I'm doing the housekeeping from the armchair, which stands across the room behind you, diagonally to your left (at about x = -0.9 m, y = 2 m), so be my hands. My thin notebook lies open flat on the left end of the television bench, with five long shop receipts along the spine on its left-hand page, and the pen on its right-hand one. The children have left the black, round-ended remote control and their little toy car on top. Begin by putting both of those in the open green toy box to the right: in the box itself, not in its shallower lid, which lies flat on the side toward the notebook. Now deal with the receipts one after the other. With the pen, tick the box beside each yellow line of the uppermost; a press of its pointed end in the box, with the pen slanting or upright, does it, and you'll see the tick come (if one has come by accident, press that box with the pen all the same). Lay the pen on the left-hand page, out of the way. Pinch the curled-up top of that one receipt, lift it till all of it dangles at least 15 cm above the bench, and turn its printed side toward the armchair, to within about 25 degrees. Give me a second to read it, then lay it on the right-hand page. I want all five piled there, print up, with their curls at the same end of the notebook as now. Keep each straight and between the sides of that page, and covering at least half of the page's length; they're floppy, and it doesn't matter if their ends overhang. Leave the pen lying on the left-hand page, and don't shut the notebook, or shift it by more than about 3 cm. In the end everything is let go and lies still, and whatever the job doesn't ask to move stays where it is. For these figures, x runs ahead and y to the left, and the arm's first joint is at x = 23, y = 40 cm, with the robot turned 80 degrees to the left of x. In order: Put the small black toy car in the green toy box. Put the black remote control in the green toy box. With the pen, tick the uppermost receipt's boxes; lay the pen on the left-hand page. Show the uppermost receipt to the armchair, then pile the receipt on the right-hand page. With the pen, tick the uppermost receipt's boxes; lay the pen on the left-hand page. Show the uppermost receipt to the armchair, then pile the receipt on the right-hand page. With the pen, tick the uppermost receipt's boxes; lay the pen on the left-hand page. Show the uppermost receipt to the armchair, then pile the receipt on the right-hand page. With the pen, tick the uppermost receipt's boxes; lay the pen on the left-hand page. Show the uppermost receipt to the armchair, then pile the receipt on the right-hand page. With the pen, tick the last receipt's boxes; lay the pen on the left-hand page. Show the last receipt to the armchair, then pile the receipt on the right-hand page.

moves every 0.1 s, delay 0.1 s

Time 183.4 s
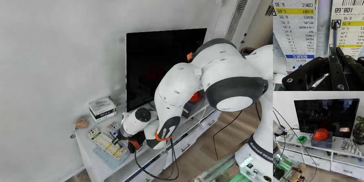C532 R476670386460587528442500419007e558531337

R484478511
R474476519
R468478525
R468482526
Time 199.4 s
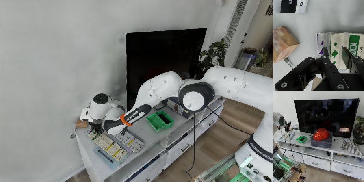C532 R437675406474594523575535444031e560569369

R493507498
R494505498
R494505497
R495505497
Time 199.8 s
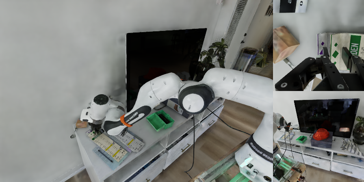C532 R436676406473594523575535444031e560571368

R494504499
R493499503
R494498503
R495498503
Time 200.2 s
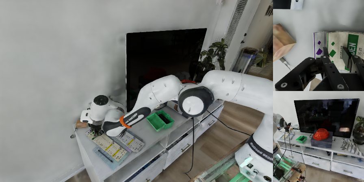C532 R436677404473594521575534444031e560573368

R496498503
R496498503
R497498503
R497498503
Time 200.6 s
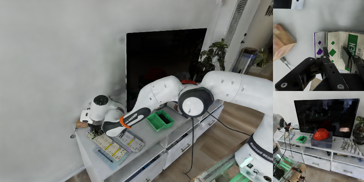C532 R436677405473594521575534444031e561574368

R497498502
R497495502
R497492502
R497491503
R496490503
R496490503
R496490503
R496491503
R496493504
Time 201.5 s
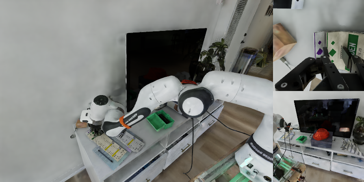C532 R436677404473594521575534444031e561574367

R496494504
R496496504
R496497504
R496497504
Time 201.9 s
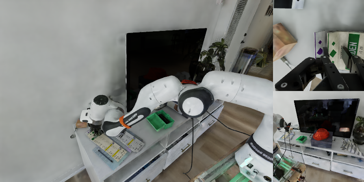C532 R436677404473594521575534443031e561574367

R496497504
R497497503
R497497503
R497497503
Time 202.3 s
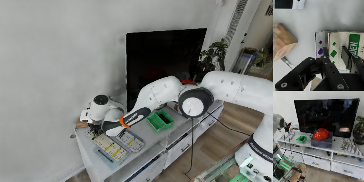C532 R435677405473594521575534443031e561574367

R497497503
R498499502
hold
hold
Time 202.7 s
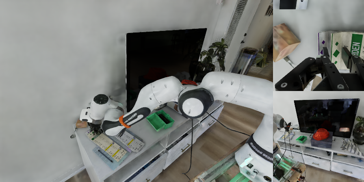C532 R435676406472594521575535443031e561575367

hold
hold
hold
hold
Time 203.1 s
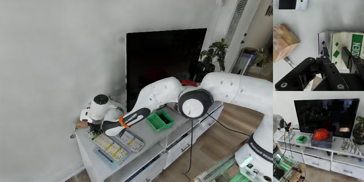C532 R435677405472594521575535443031e561576367

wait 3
R500501500
R500503501
R500503501
R499503500
R499502500
hold
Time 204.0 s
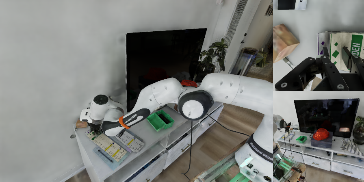C532 R435677406472594521575535443031e561577367

R499500500500500500470
R499500500500500500470
R500500500500500500474
R500501500500500500483
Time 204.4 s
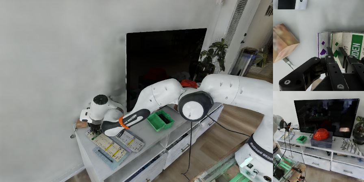C532 R434677406472594521575535443014e561578366

R502503499500500499490
R504506499499500499495
R503506499
R503506499
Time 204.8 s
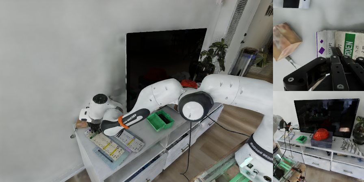C532 R434676406472594521575535444003e561578366

R503506499
R503506499
R503506499
R503506499
R503506499
R503506499
R503506499
R503506499
R503506499
R503506499
R503506499
R503506499
R503506499
R503507500500500500514
R502508500
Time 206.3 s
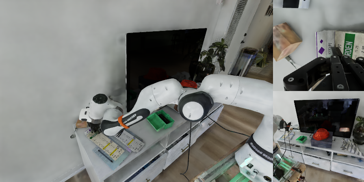C532 R434676406472594521575535443004e561578366

R502509500501500501500
R499504502502500502492e500501501
R498502502502499502489
R498501502502500502493
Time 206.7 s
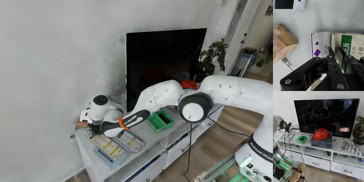C532 R434677406472594521575535443007e561579366

R500504501
R500504501
R500504501501499502493
R500504500501500502493
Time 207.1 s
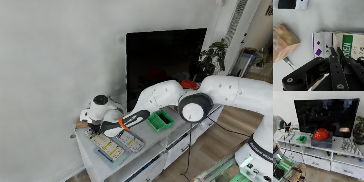C532 R434677406472593522575536444006e561579366

R501503500501500501495
hold
R501501499
R502501499
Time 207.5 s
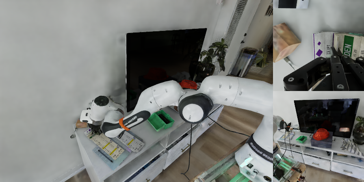C532 R434678406470593522575537445003e561580366

R502501499
R502501499
R502501499
R502501499
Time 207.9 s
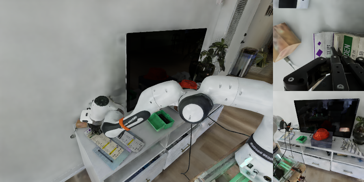C532 R434678406470593522575537445003e561580366

R502501499
R502501499
R502501499
R502501499
R502501499
R502501499
R502501499
R502501499
R504501497
R506501496
R511501493
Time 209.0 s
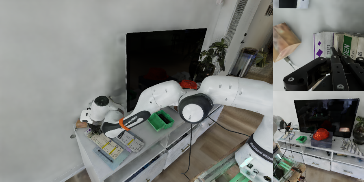C532 R434678406470593522574538445003e561579366

R515501489
R520502485
R524502482498501497498
R528502480498501497498
